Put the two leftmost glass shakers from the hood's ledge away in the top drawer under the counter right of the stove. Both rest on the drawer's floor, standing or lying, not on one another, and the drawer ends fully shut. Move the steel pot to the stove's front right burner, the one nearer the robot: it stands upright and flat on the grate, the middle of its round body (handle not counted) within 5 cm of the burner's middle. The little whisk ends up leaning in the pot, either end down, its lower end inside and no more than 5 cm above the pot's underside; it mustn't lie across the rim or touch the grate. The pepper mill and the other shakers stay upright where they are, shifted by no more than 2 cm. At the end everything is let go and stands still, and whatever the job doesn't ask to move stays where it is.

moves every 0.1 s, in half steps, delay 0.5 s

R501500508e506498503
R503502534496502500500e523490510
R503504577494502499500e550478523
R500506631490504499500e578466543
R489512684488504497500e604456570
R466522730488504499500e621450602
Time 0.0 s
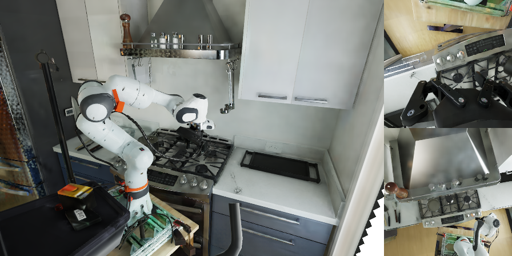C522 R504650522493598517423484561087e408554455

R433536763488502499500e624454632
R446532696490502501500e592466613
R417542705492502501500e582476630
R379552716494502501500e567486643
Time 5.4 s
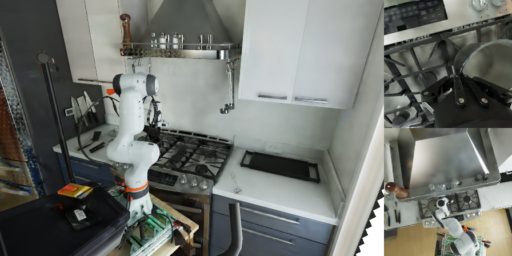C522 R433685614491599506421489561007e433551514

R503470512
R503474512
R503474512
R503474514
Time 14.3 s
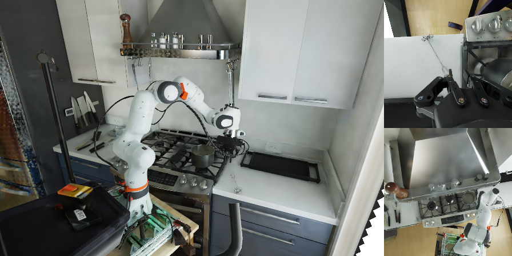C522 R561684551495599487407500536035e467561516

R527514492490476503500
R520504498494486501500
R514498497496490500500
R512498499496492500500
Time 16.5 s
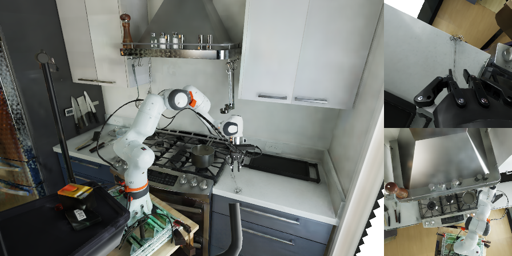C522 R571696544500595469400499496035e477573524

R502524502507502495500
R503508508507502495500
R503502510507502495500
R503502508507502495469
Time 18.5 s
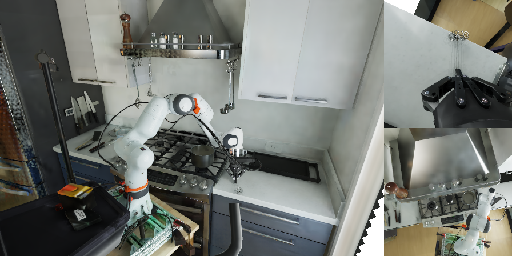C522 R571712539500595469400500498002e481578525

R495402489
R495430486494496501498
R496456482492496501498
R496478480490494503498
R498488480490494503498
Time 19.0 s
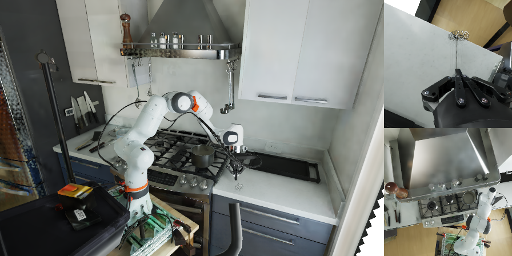C522 R572704541501596472400501499002e479574523

R500490482490494503498
R502488482490494501498
R503488486492496501498
R505488492494498501498
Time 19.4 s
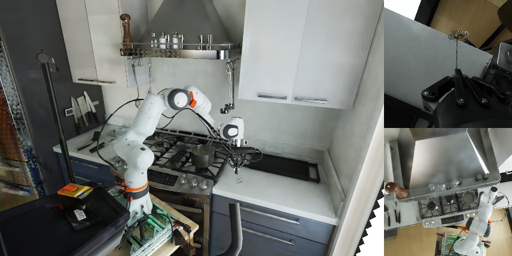C522 R571696542501596473400501500002e476570521

R504490498
R506494503
R504498504
R504502502
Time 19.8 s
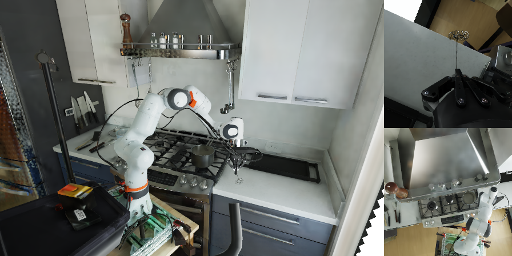C522 R571696539501596470400500498002e476570521

R502504500
R502504500
R502504500
R502504500
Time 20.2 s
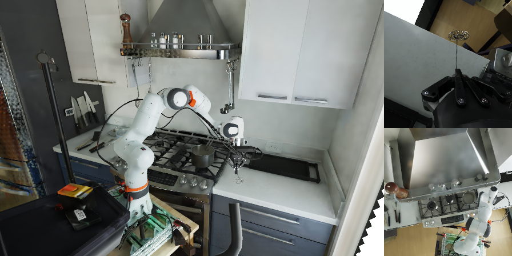C522 R571694539500595469400500498002e476570521

R502504500
R502504500
R502504500
R502504500
R502502500
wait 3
R495476508
R489450513
R475408526
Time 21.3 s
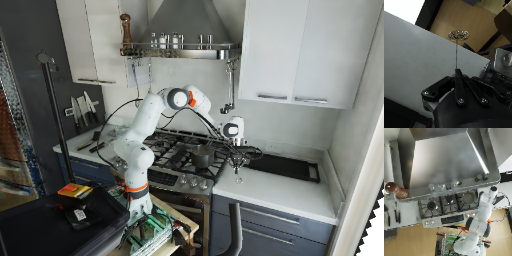C522 R571694539500595469400500497002e475569521

R463370535502502498498
R443344551507508495498
R430332560511516493498
R413344572521528490498
R400362581527540486498
R392404584536550485498
R383440588542554486498
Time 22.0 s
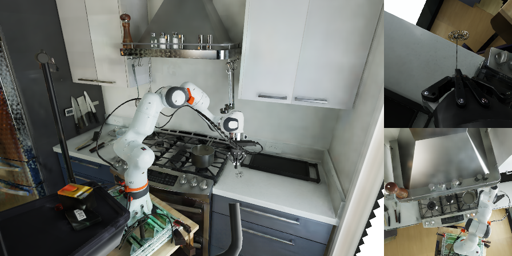C522 R569681544500595469400500498002e471565519

R386470586544558484498
R391486586546558482498
R394494584548560480498
R394492584550560481498
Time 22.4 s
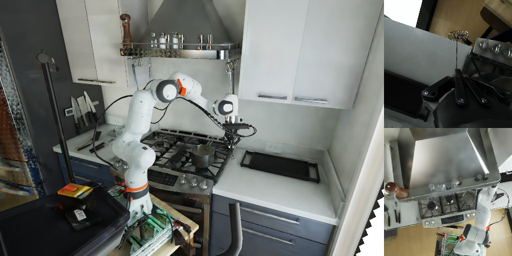C522 R560659557504598478401507514002e461557512

R394490582550560481498
R394488582550558481498
R401508573546554482498
R410532564542550482498
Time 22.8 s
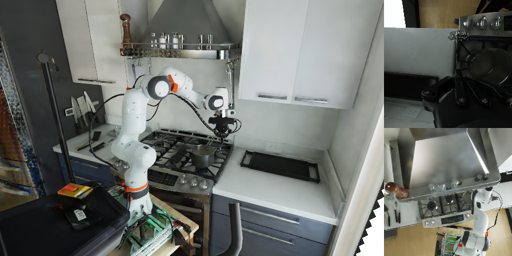C522 R548655571509599495410511543002e452551505

R434566540531536487498
R456592520521522492498
R475606506512510497498
R492612503508504497498
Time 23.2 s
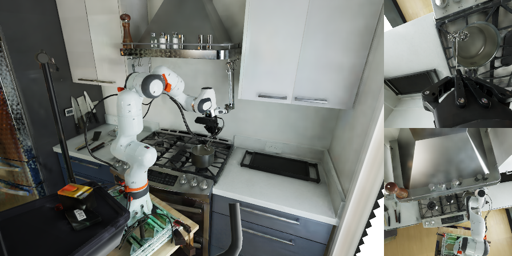C522 R536654585520597512428506569002e446548500

R497604506506502497498
R500596504504502496498
R500574502
R500554502
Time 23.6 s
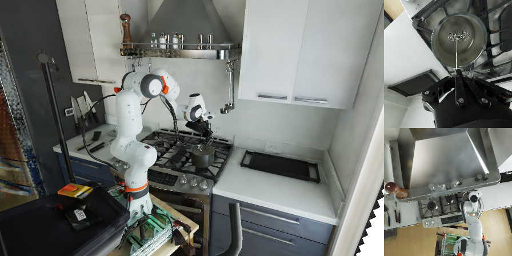C522 R529665590527594519439501579002e445548501

R498530502506500499498
R498512502506500499498
R498500502506502499498
R496498500506502499498
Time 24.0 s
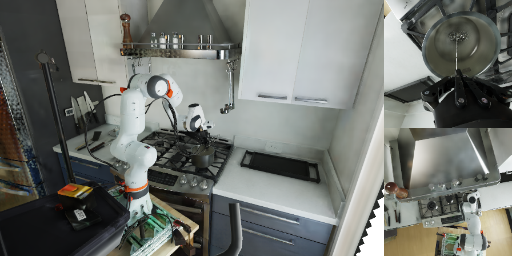C522 R529680590528594519439502580002e449551509

R496498500506502499498
R496498500506502499498
R496500500
R494502497
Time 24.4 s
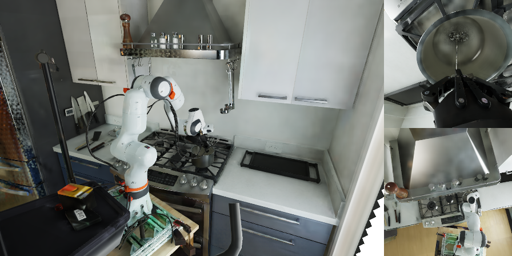C522 R529684591528594519439502580002e451553512

R492502499
R492500499
R494498499
R498496500
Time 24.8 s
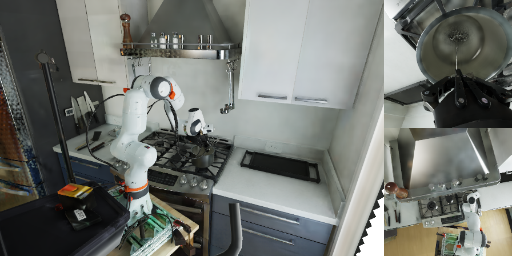C522 R530683591529594521440501580002e452553512

R500496500
R500496498
R500496498500500500526
R500496500500498500526
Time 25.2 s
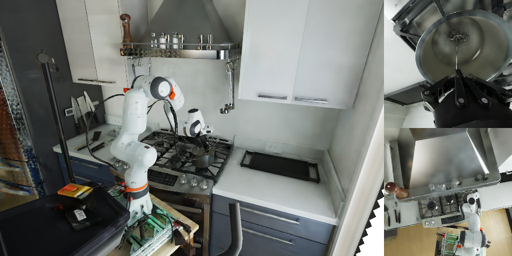C522 R529684591529593521440500580002e452553512

R498496500500498500524
R498498500500498500514
R498498498500498500506
hold
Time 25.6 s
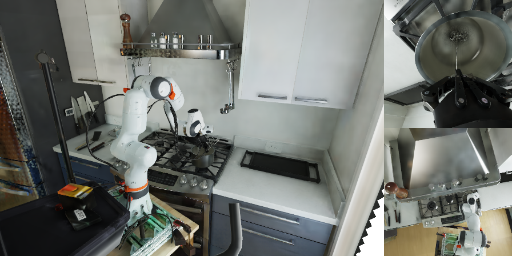C522 R529684591529593521440500580004e452553512

hold
hold
hold
hold
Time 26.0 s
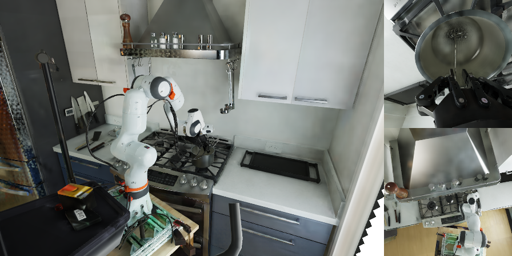C522 R529683591529593522440500580028e452553512

hold
hold
R492476495
R485450489
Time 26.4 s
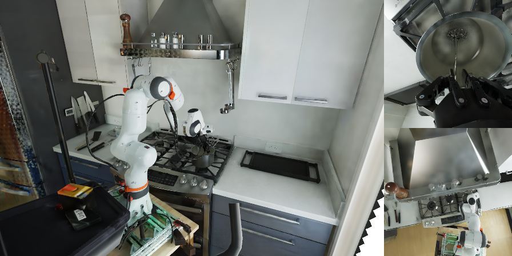C522 R529683591528593522440500580028e451553511

R474416479
R463392470
R482394440497512506500
R502406410497522510500
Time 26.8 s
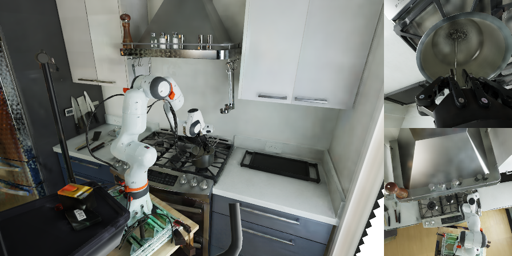C522 R529683591529593522439500580028e450552510

R542448375501538516500
R574484354502550522500
R595512346504556524500
R603526347504556526500
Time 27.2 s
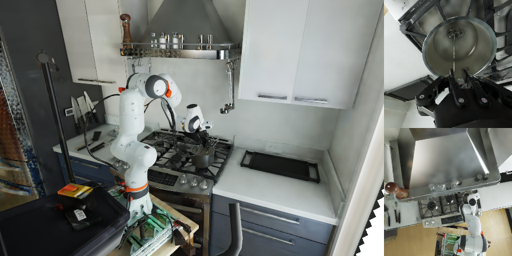C522 R527671589529593524440498580028e446549502

R606528353504556526500
R612528360504556526500
R617528364502556526500
R623530367502556526500
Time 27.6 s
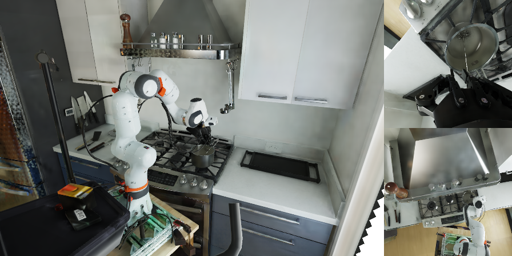C522 R535664570526594520459492591028e442546492

R625540367506552525500
R625550367510550523500
R621566367516544518500
R617580366523538514500
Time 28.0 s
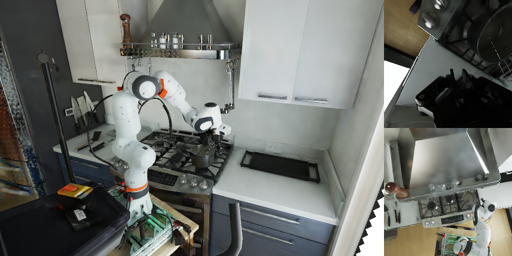C522 R550667546520596519488483598028e446547490

R607598369531530509505
R600612373538524506505
R591626382544516498500
R584638391551512493500
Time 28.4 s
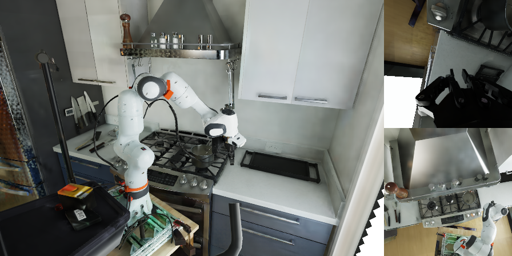C522 R565672525515596522517475595028e456550494

R575650405556506485500
R570660412560500480500
R568666438560498478500
R568670462561496476500
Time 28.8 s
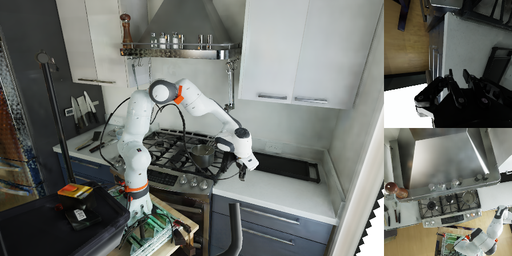C522 R576685504518590539532457585034e471558495

R563654490552496481500
R557636509544496484500
R545594516527494490500
R535556515514494497500
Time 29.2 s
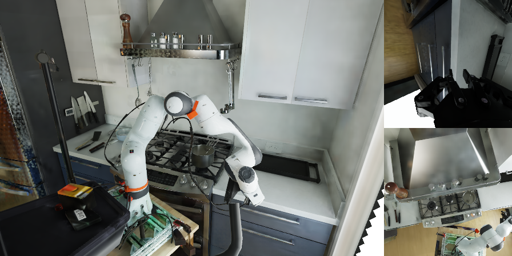C522 R582704490529572563529431566034e490572487

R525528512506494501500
R519512510504496502500
R511508507
R504512504504496504500
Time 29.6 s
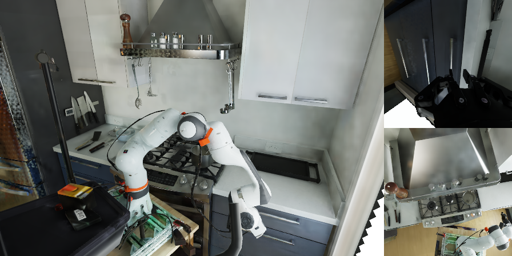C522 R588723487536552577521415548034e503590475

R500516504503498506500
R498516502501498506500
R496512500
R496506498
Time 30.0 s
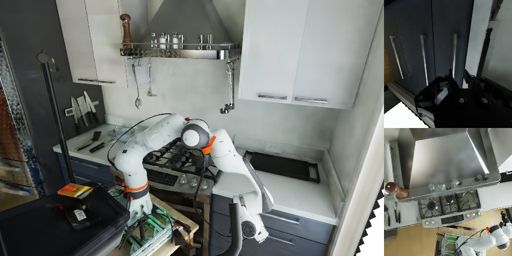C522 R591725488536550579518413547034e506597473

R496500498
R496498498
R496498500
R496498502
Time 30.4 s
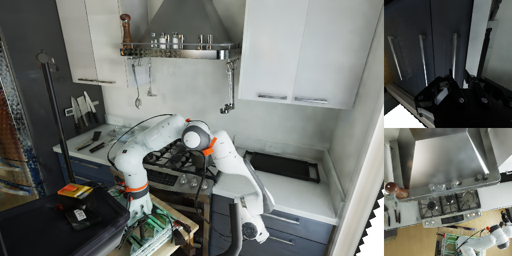C522 R592727489535549580519413545034e506598473

R496498504
R498498504
hold
hold
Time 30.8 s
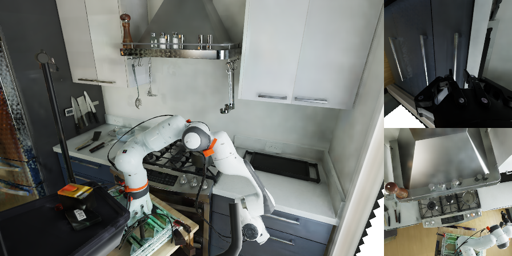C522 R592727488534550580520413545034e507599473

R498498498
R498498498
hold
hold
